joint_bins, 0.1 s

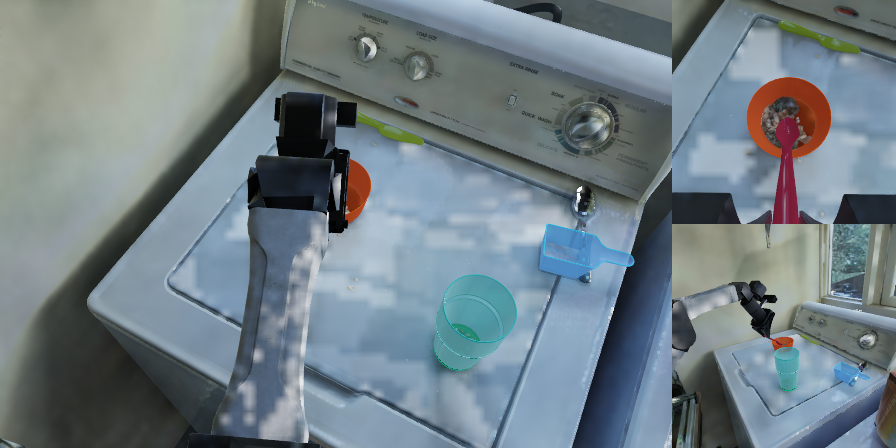R joints 26 131 137 -59 1 1, 489 232 123, 55 24 -80, 42 -91 1, 21. Camera 146 -3 756, 47 28 -84, 51 -86 -1

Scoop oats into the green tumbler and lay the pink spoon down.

128 130 130 127 128 128 0
